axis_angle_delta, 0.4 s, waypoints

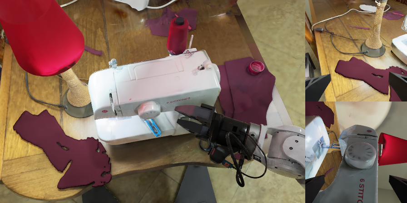R 311 -108 249, 54 83 -14, 2 15 99, 88. L 259 412 274, 75 -33 -57, -39 -92 1, 90. Camera 106 3 796, 42 -8 -91, -18 -98 0

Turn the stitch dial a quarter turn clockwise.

right position: 0.8 5.2 0.0; rotation: -0.57 0.37 0.73 2.7; gripper: 8.8
